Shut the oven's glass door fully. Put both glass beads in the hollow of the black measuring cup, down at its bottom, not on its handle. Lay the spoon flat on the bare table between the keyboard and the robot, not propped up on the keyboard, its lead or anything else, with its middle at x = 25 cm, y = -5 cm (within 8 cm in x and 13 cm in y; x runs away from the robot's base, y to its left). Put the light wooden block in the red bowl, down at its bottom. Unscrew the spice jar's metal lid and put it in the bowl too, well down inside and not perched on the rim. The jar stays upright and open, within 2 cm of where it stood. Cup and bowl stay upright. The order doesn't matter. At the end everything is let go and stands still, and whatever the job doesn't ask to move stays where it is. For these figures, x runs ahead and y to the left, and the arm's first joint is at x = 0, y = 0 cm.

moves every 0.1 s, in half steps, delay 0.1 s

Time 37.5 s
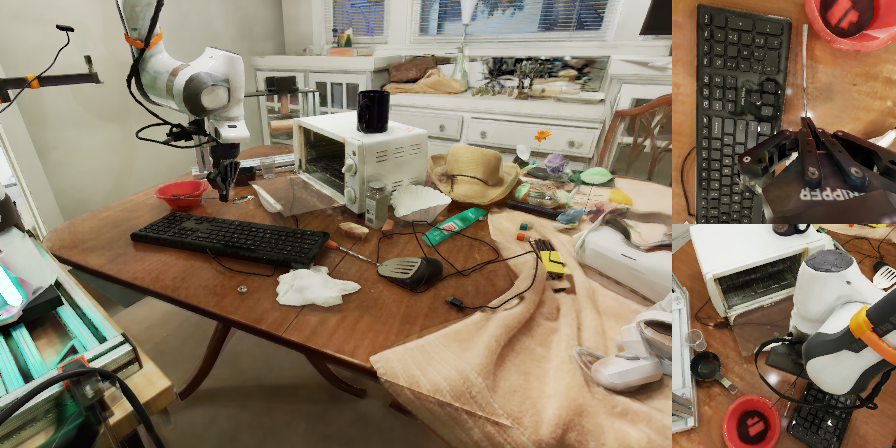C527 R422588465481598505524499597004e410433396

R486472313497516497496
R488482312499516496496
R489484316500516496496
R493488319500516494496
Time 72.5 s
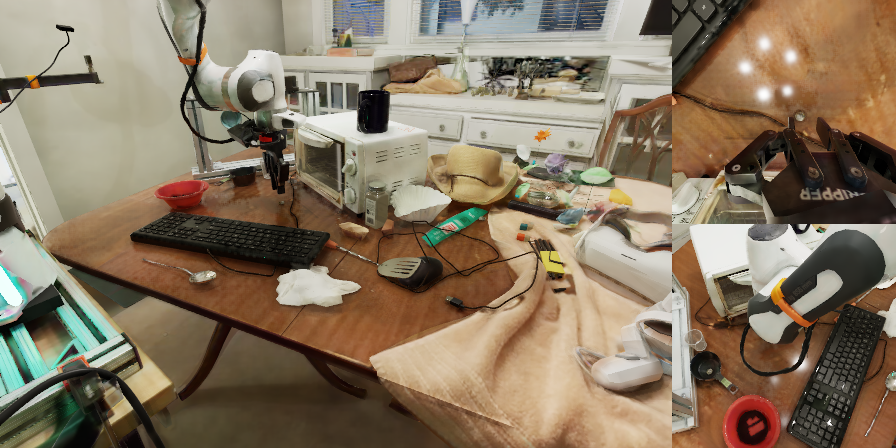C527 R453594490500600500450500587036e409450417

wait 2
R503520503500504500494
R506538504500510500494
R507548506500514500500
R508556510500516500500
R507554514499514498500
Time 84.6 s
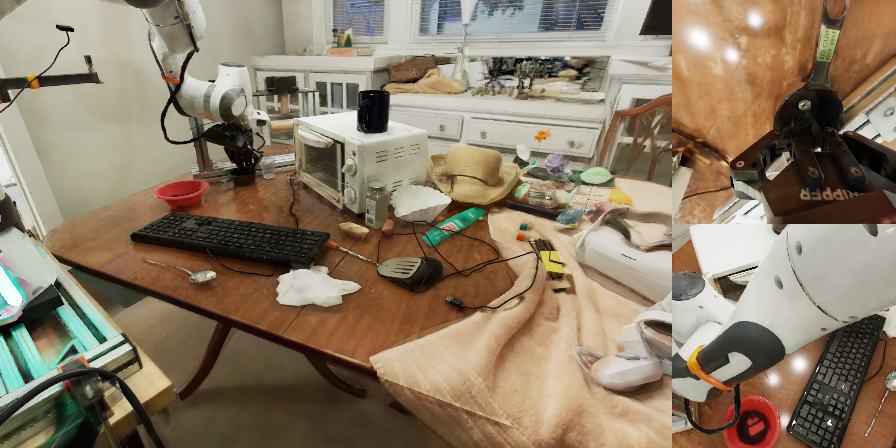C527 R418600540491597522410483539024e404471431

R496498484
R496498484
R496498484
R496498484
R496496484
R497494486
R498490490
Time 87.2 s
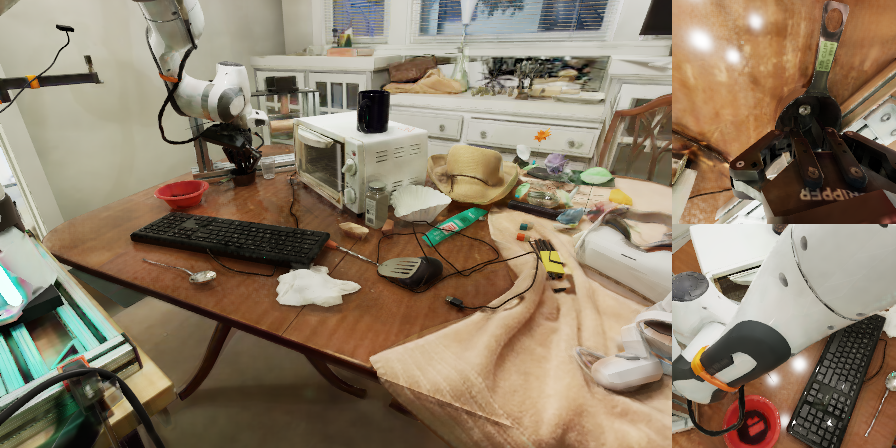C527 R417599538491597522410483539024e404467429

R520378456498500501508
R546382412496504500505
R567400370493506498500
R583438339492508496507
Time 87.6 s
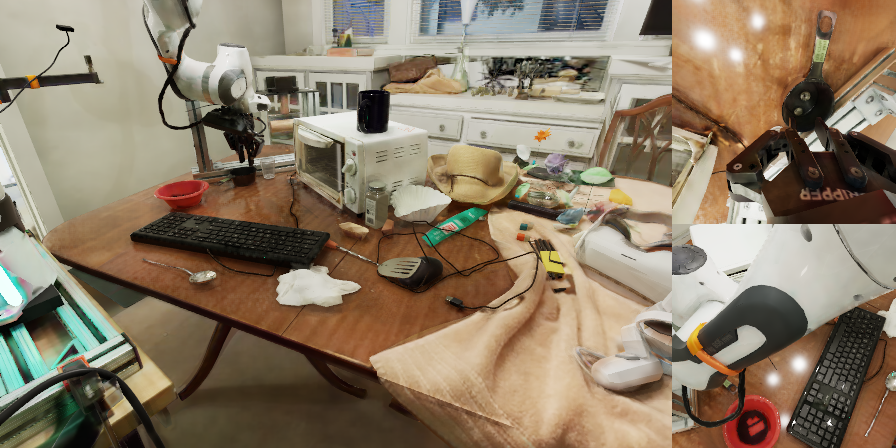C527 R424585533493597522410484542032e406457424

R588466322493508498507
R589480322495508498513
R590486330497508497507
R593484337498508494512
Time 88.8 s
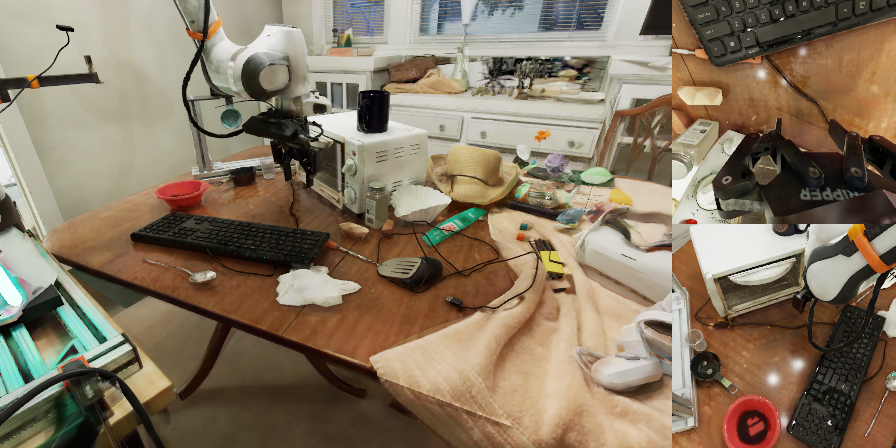C527 R475582464502599510418495557075e417438395

R626484379501508491507
R623500388501508491513
R622514399501508491507
R598540436502506493505
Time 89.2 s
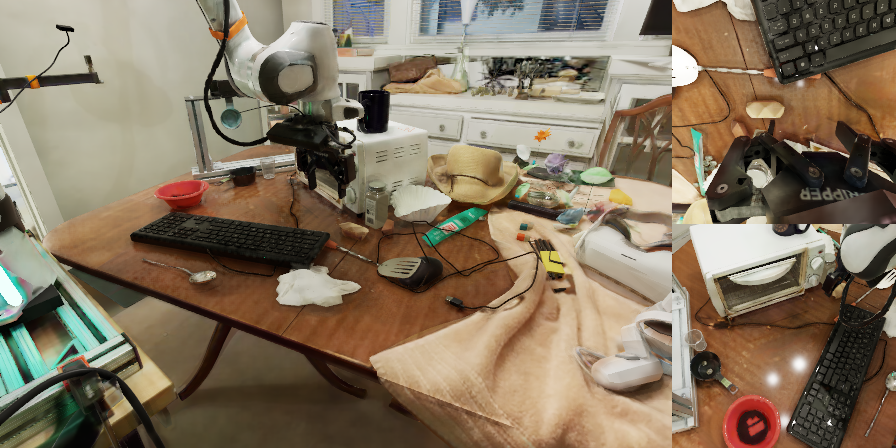C527 R493582443505600508421499561089e422439390

R578566469502504495500
R549560499
R533544513505498496500
R526520518505498496500
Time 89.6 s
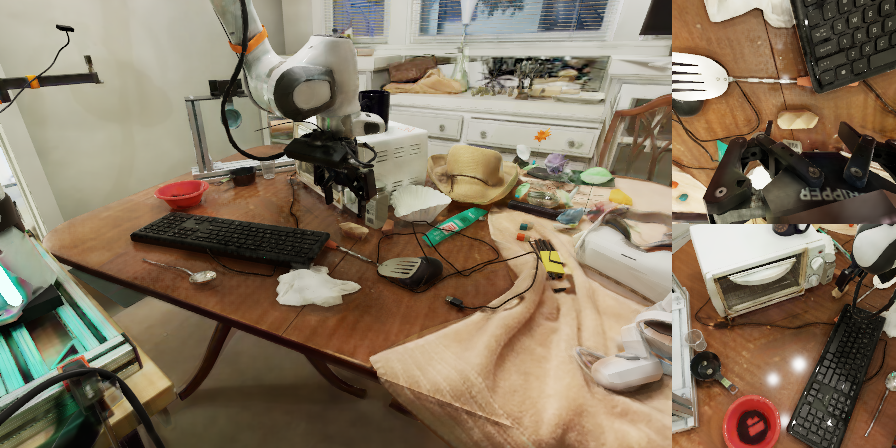C527 R499590438505600507423500563089e427442388

R525504516504498494500
R523496515504498494500
R520496514505498496500
R514500510
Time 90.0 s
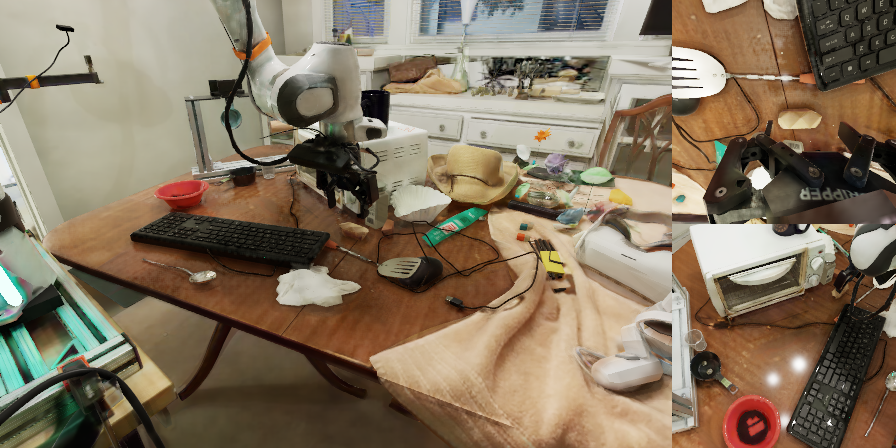C527 R501590439507599508422500563089e428444389

R509502507
R505504502
R501504502
hold
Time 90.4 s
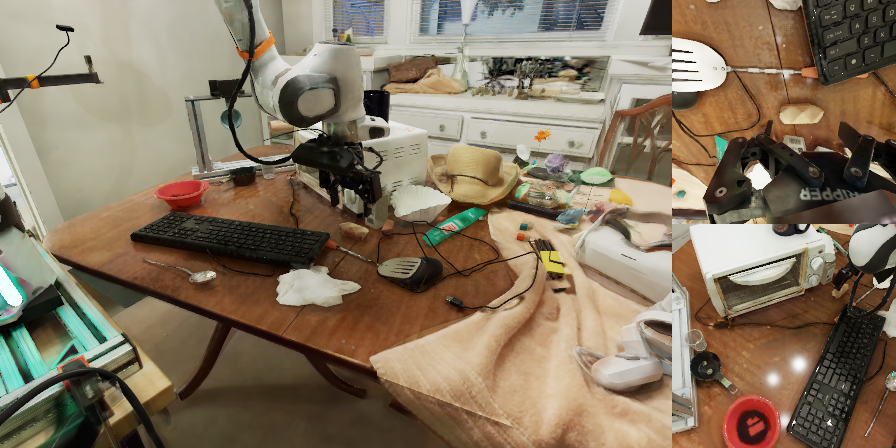C527 R503590440507599510422499562089e428445389

hold
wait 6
R501516502
R503534503
R507552506
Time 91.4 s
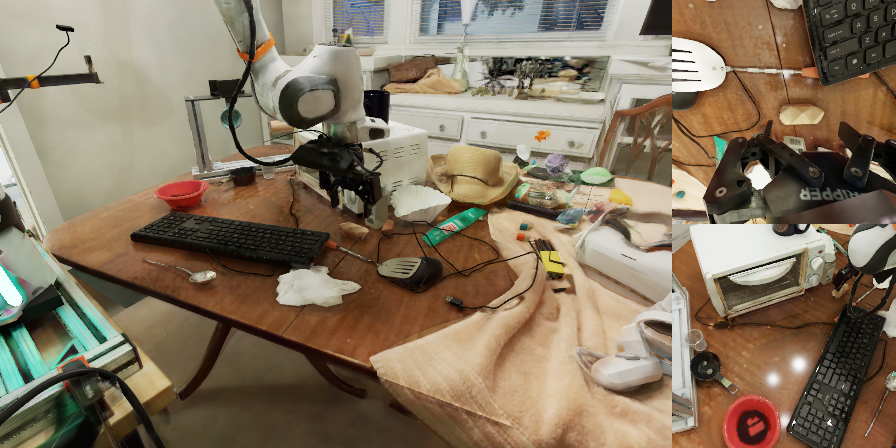C527 R503591440507599510422500562089e429446390

R510564509
R511564511
R512556510
R512544510
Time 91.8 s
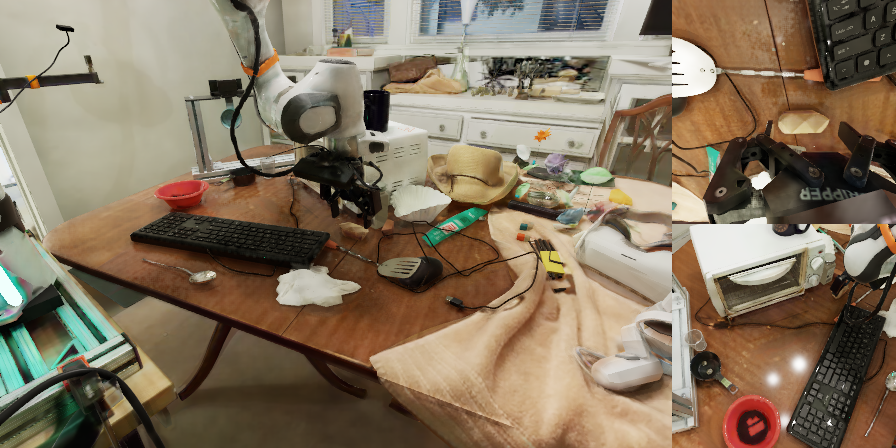C527 R503599440507599509422500562089e432451392

R512532508499498498500
R509522507
R507516506
R506510504
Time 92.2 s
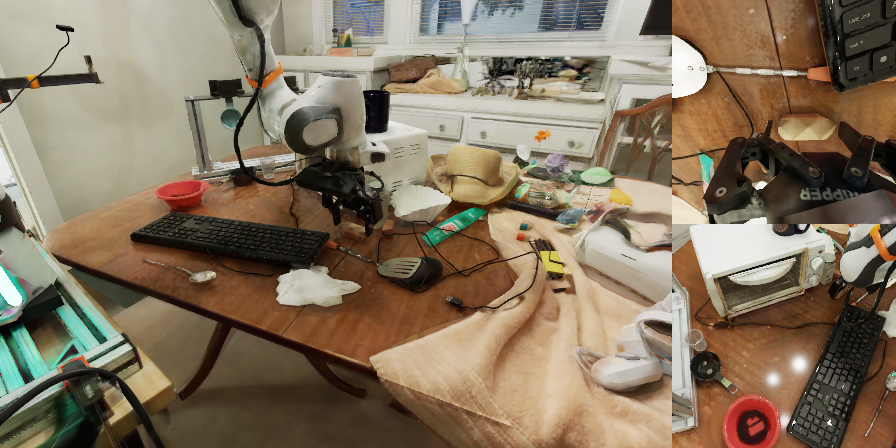C527 R504603441507599509422500562089e434454393

R505508502
R502506499
R499506498
R499504498
R499504498
R499504498
R499504498
R499504498
R499504498
hold
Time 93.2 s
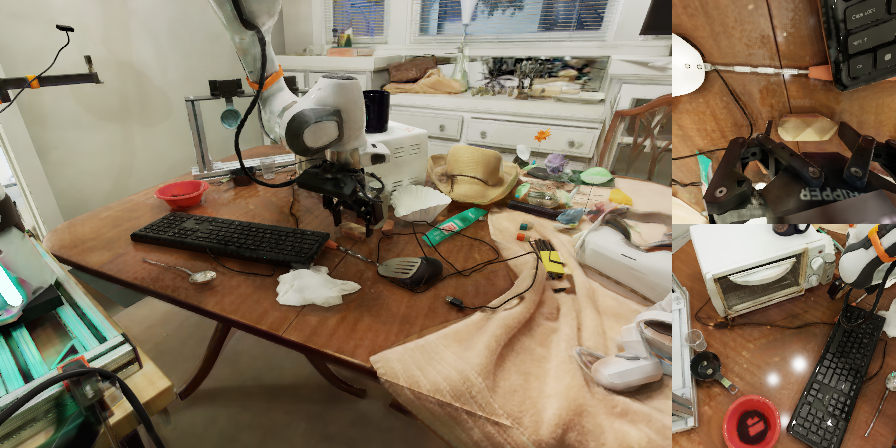C527 R504604441507599509422500562089e434455394

hold
R500500500500500500460
R500500500500500500460
R500500500500500500460
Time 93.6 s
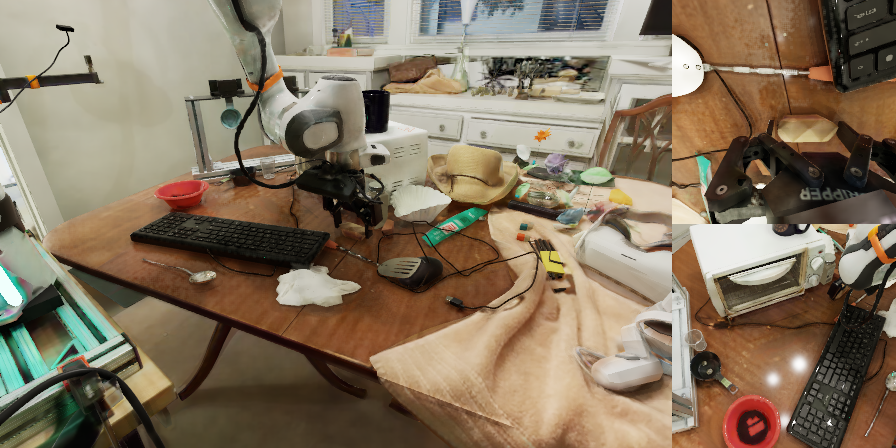C527 R504604441508599509421500562075e434455394

R500500500500500500460
R499500498500502500460
R499500498500502500460
R499500498500502500460
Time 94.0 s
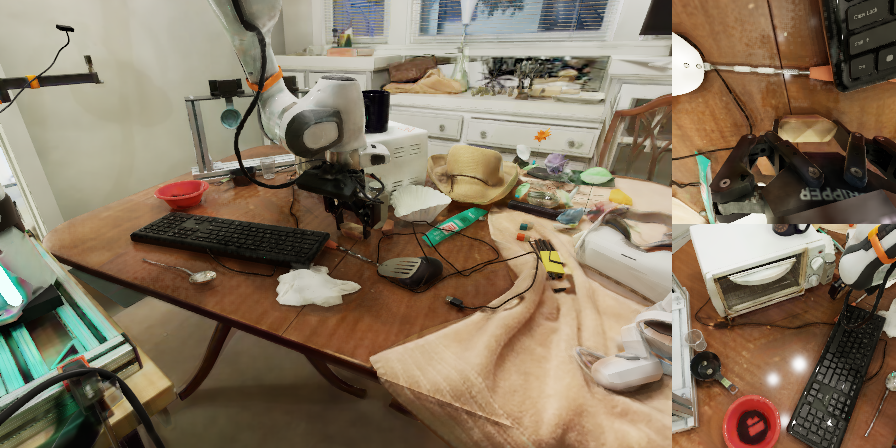C527 R504604441508599509421500561073e434455394

hold
hold
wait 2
R497478497
R496456495
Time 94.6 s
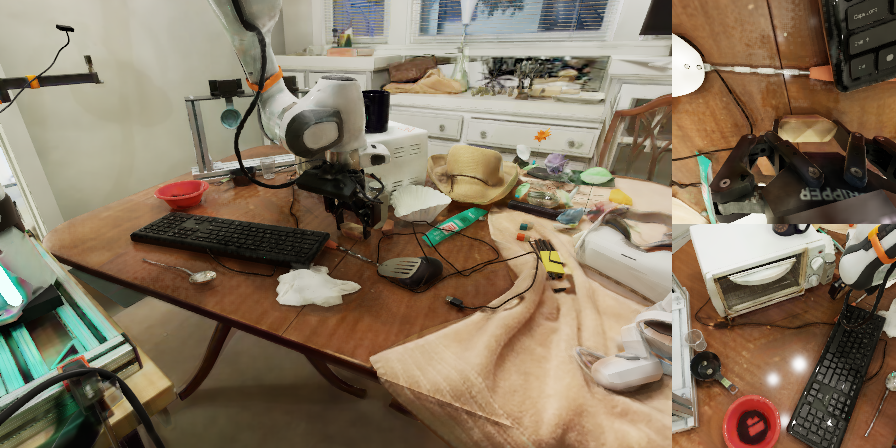C527 R504604441508599509422500562073e434454394

R483416496
R470378494
R429356505499496503490
R390348515498494505490
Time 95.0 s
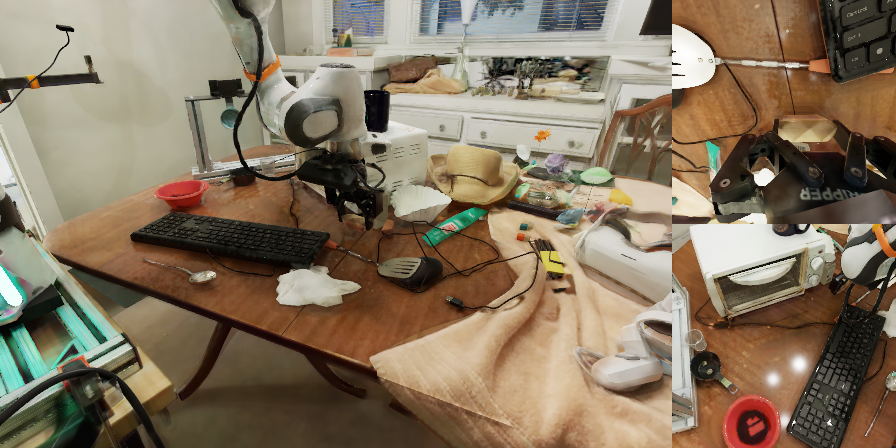C527 R505594442510599510422502562073e429448393

R348378533498492505490
R322410543496492506490
R307448550496490506490
R308470552497490503490
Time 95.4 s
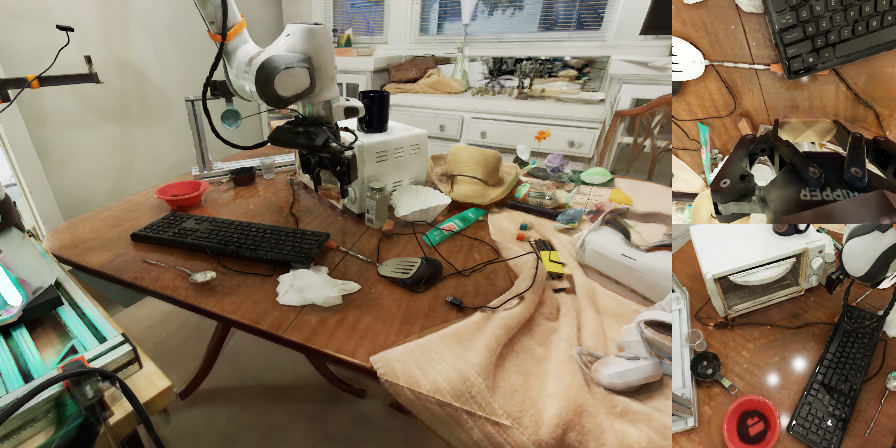C527 R484580450508599510419501559073e417436392

R317480553499490503490
R326482554500492500490
R332480554500492500490
R335480555500492500490
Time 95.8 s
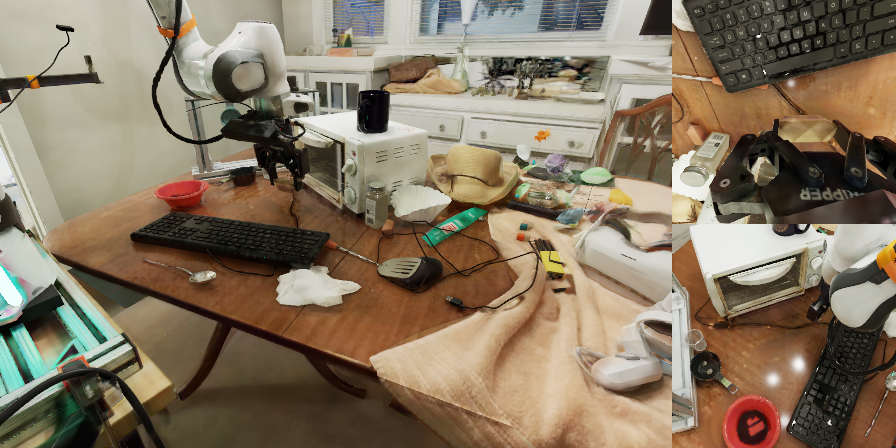C527 R458581461506599510416500555073e406431396

R337478556499490498490
R339478556499490498490
R344480556499492498490
R346480555499492498490
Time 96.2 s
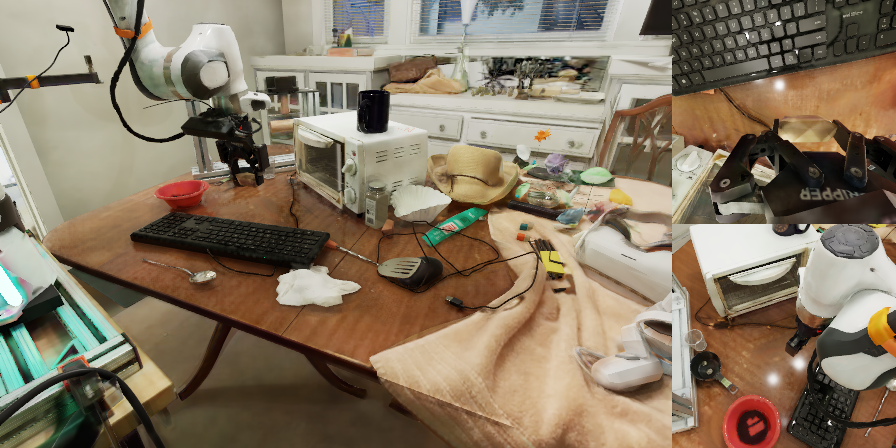C527 R433580471505599510413500550073e397429400

R348482556499492498490
R348482556499492498490
R349484558499492498490
R351484560499492498490
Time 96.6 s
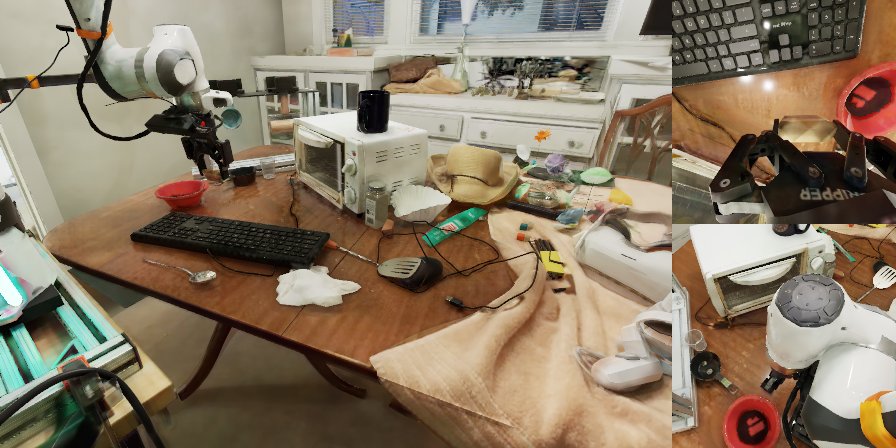C527 R408580481505599510411499546073e388428404

R361498562499492498490
R371512565499492498490
R409540553497494497490
R444564544495496498490
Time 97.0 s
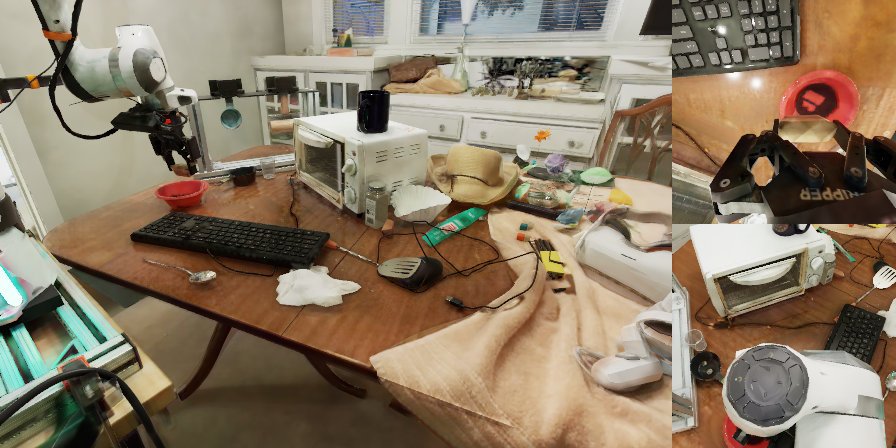C527 R386580490504599513409498542073e381430408

R481558529
R500540523
R507520519
R506504517
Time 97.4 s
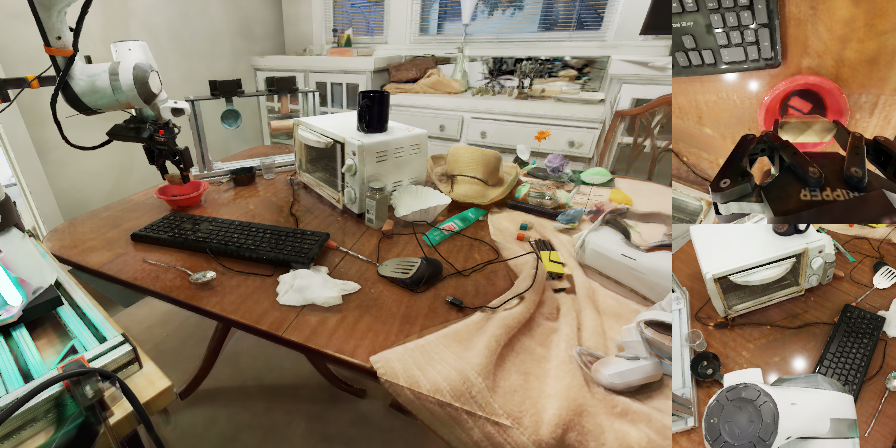C527 R383588492504599510409500541073e379434414

R503496514
R500496511
R498498507
hold
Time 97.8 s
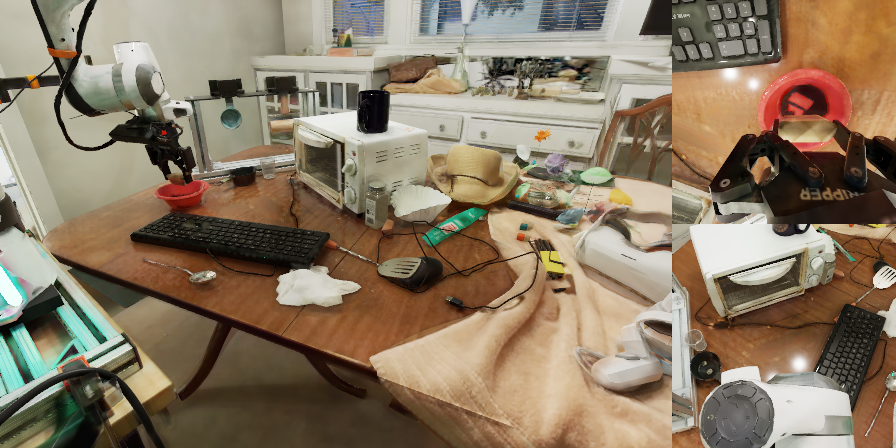C527 R383587493505599511409500541073e379435414

hold
hold
R503502497
hold
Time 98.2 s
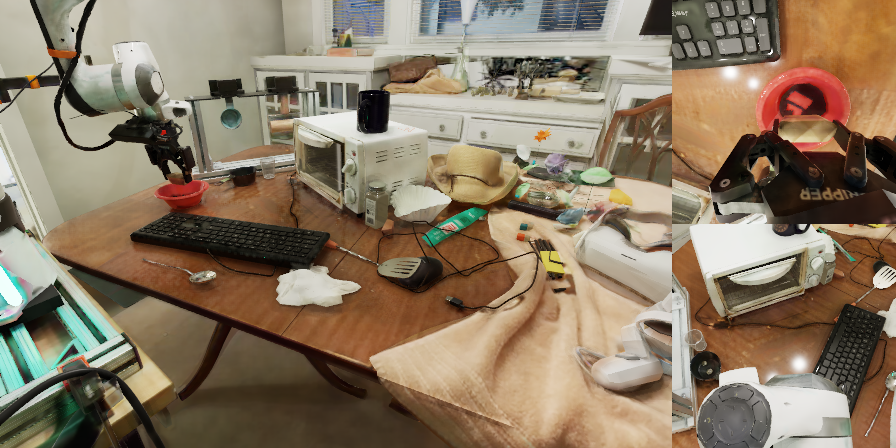C527 R383587493505599511409500541073e378435415

hold
hold
hold
hold
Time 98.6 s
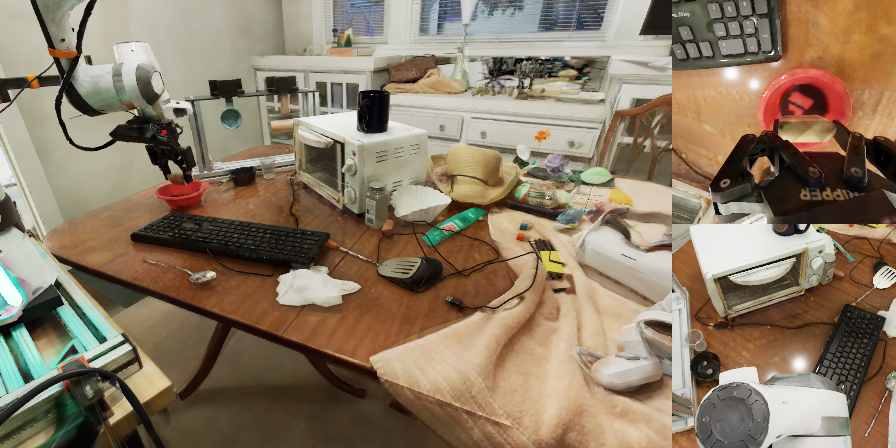C527 R383588493505599510409501541073e378436416

R497522499
R496546501
R494558502
R494562507
R495554510
R496542512
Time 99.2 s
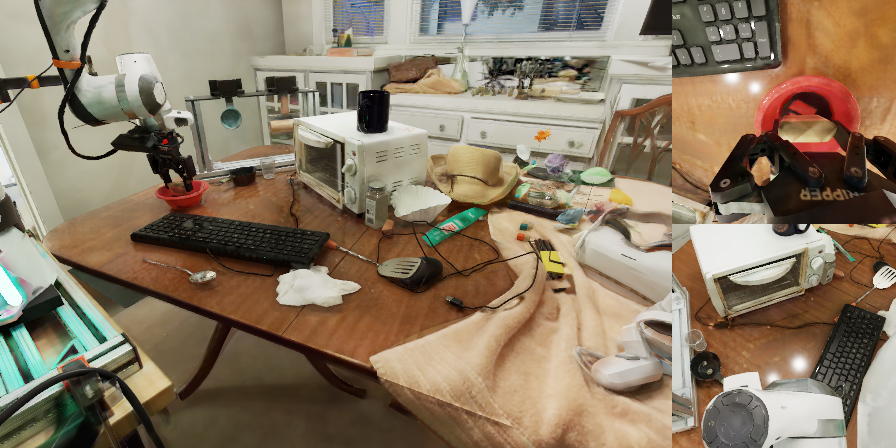C527 R383596492505600508409501542073e378439419

R499528513
R498518511
R498510511
R497504510
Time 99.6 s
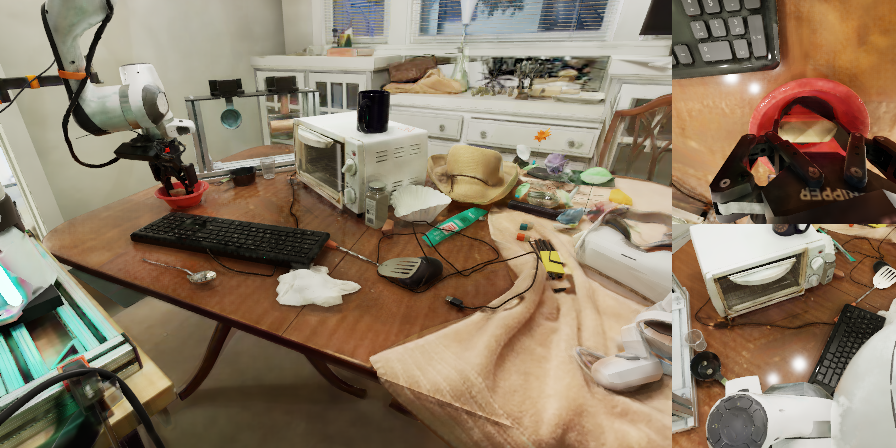C527 R383599493505600508409501541073e378442422

R498502507504500500514
R498500507504500500508
R498500505504500500508
R498502505
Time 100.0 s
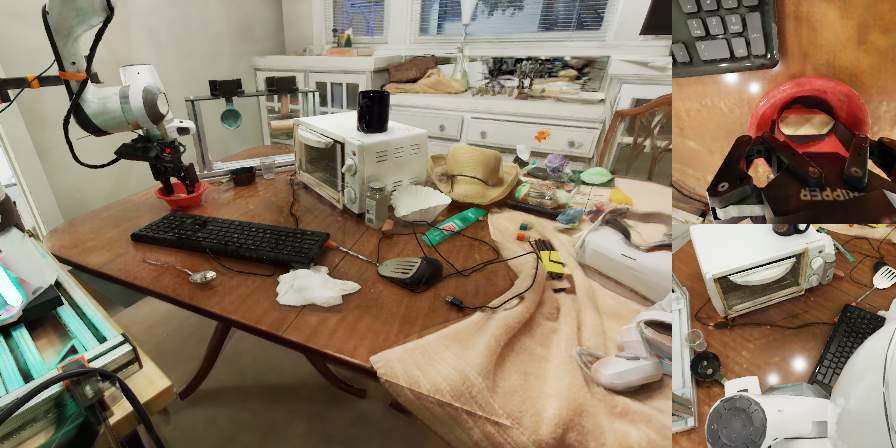C527 R383599493505599509409501542081e378443423

R499502503
hold
hold
hold
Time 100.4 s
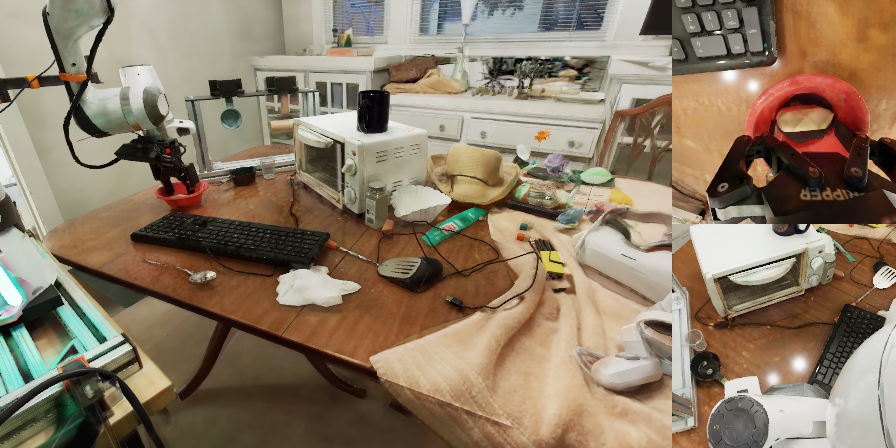C527 R383600494505599510409501542081e377443423

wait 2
R497498493
R497498486
R497498486
R498498488
